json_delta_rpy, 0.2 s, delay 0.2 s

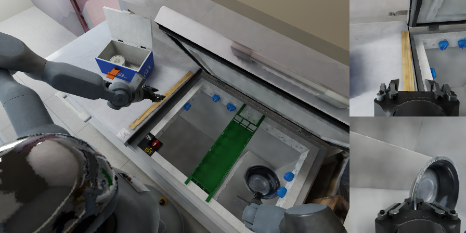R 482 -399 -185, 55 -8 -83, 81 27 51, 9. L 505 293 76, 70 -4 -71, -8 -100 -3, 56. Camera 117 -136 883, 36 31 -88, 65 -76 0

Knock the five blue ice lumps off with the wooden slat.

{"right": {"position": {"x": 0.1, "y": -3.1, "z": 0.6}, "grip": 0.02}, "left": {"position": {"x": 1.0, "y": 1.4, "z": -1.5}, "rotation": {"roll": -0.5, "pitch": 0.1, "yaw": 1.5}}}
